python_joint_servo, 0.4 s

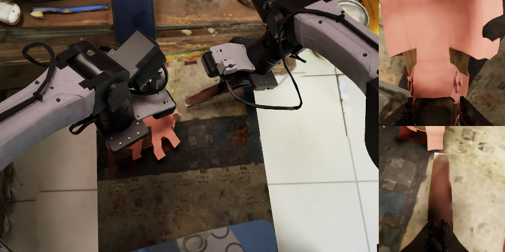R joints 25 125 95 -56 -38 -85, 342 -51 60, -22 58 -78, 93 36 1, 9. L joints -40 100 76 -66 0 19, 241 132 89, -1 1 -100, -85 -52 1, 39. Camera 0 -3 860, 31 2 -95, 0 -100 -2
right.servo_j([0.440, 2.180, 1.656, -0.980, -0.668, -1.482])
right.gripper.move(0.009)
left.servo_j([-0.694, 1.752, 1.319, -1.144, 0.001, 0.323])
left.gripper.move(0.039)

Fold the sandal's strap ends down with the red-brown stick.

right.servo_j([0.471, 2.178, 1.627, -0.957, -0.669, -1.475])
right.gripper.move(0.000)
left.servo_j([-0.676, 1.754, 1.318, -1.141, 0.000, 0.483])
left.gripper.move(0.000)
